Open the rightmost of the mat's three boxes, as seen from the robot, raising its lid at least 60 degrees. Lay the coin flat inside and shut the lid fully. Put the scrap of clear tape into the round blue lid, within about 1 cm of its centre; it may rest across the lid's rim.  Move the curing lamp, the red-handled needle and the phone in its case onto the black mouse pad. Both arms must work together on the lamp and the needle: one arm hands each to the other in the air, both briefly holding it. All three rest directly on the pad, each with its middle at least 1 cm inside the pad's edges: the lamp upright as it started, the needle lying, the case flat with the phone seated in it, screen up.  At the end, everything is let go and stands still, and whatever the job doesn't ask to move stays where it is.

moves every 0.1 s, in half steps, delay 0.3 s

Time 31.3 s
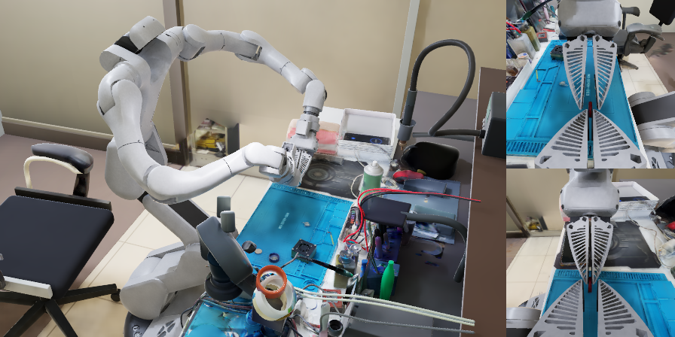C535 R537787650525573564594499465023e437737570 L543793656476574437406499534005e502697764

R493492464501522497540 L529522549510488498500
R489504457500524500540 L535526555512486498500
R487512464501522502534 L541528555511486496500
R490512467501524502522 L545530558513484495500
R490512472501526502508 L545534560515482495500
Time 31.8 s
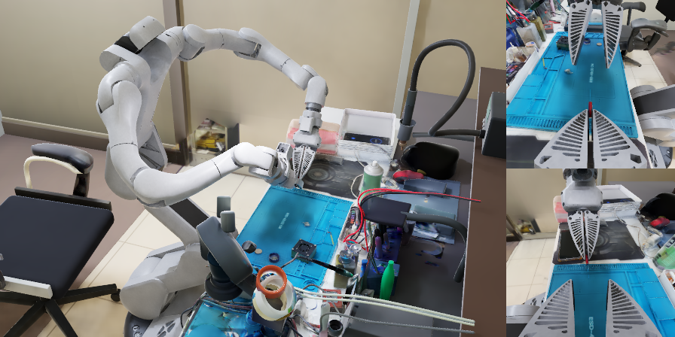C535 R535783639534572560589497454071e430737566 L549795667480577439404498528005e500695767

R490514465500532500500 L540538551513484495500
R487518460500536500500 L534542545511488496500
R484522461501536502500 L519540529508492497500
R483522464503536501500 L508532510
R483518466503536501500 L501520502
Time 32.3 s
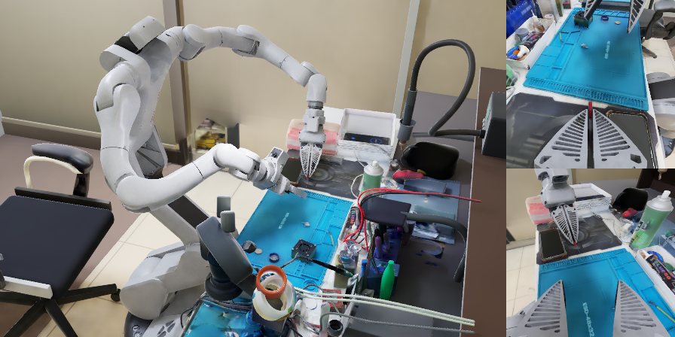C535 R536784630550571549573495431092e419743568 L558803680491583446401499516005e499694768

R482520468503536503500 L502510499
R487516477503530501500 L502506499
R489514487504522501500e477520530 L503504501
R492508484503518501500e482512519 L503504501
R496506476500520500500 L503504501
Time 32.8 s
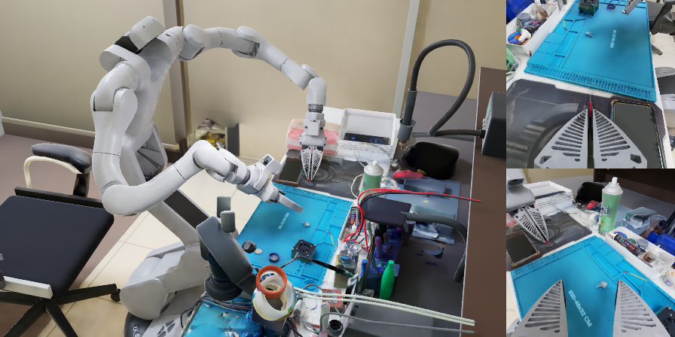C535 R534787620564571531547496412092e408752578 L559806682491584447401499514005e499695768

R496506472502528499500
R493510464502534499500e479530570
R493512462502538499500e477524566
R491512463504538499500
R492510460504538499500
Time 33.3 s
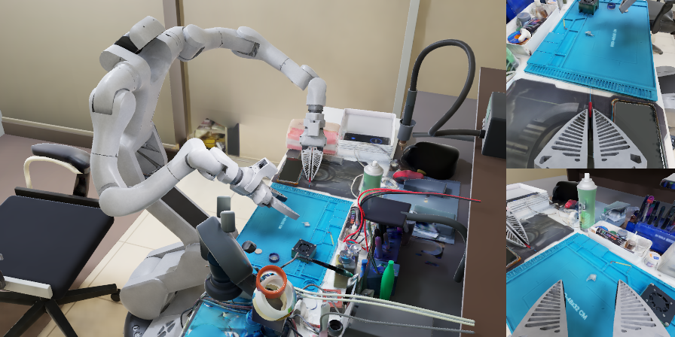C535 R534789612570570515526496403092e404758590 L559807682492584447401499514005e499695768

R491512465504536499500 Le498510501
R494510460502538499500 Le498510501
R496508459501538497500 L490506502
R495508468503538497500e494502564 L494502502
R495510470506536498500e496498555 L500496500
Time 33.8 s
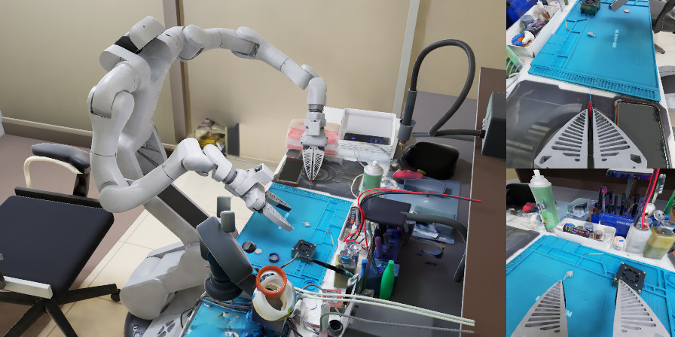C535 R533791601572568490491496401092e400762607 L560807681493584446401500514005e498696768

R499508479504522499500 L502496499
R500504487502518499500
R499504479501520497500
R500504483501518497500
R498506484502516499500
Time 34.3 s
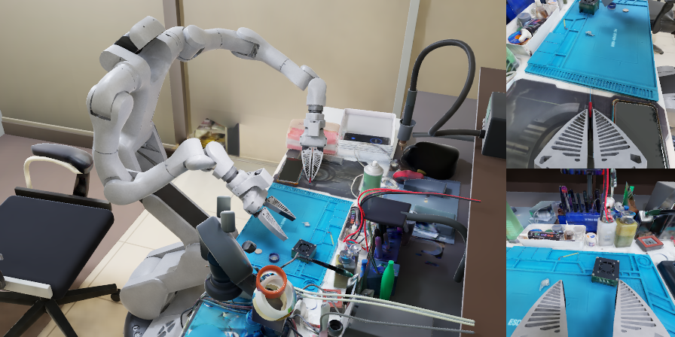C535 R532793593568568472465497406092e400763621 L560807682492584447401499514005e498696768

R500502494502510499500e506494534
R500502494502508499500e504494535
R499504498502508499500
R498506494500508500500
R499504492500510500500
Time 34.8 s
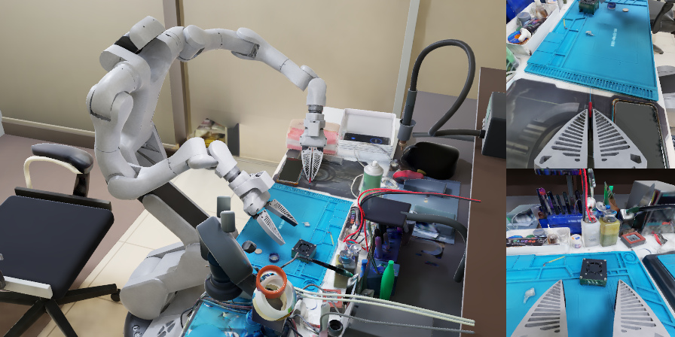C535 R532793588565567464453498411092e401761628 L560807682492584447401499514005e498696768

R501502491502510499500e507492531
R503500497e505494526
R501502504
hold
hold
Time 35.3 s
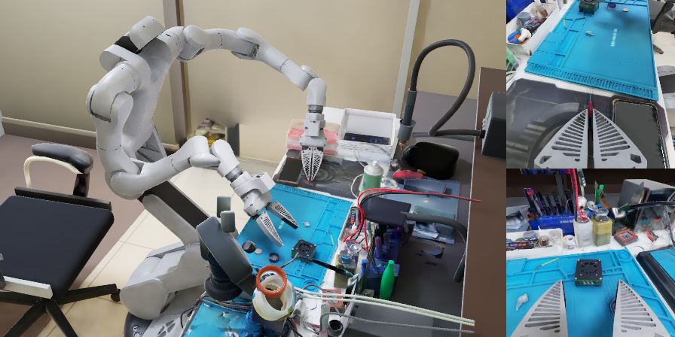C535 R532793587563567460448499415092e403760633 L560807682492584447401499514005e498696768

hold
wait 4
R514514493 L502496506
R525526487 L503494509
R527520482 L504494511
R526512484 L507494512
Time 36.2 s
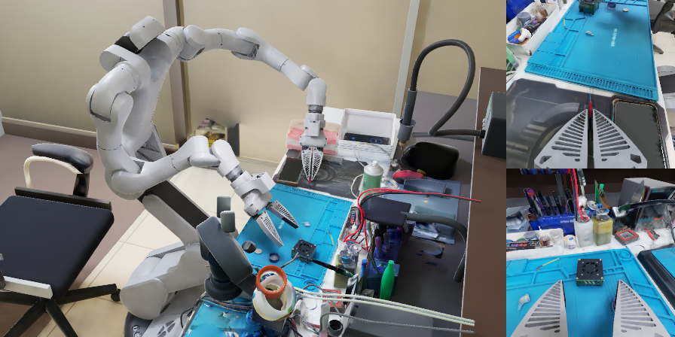C535 R533796587562568461448499415092e403760634 L559807682492584447401499514005e498696768

R522510485497498499500 L507496514
R519506489 L507496512
R517504488e509498501 L505496509
R516502490e508498505 L505498507
R512500498 L504498505
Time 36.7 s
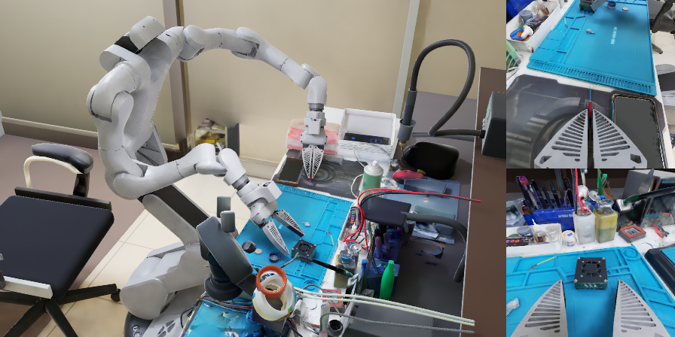C535 R537801584562568461449498414092e405761631 L560807685492584447401499514005e498696769

R513500495 L503500508
R512500493 L503502508
R512500491 L503502508
R510498492 L502502506
R509494495
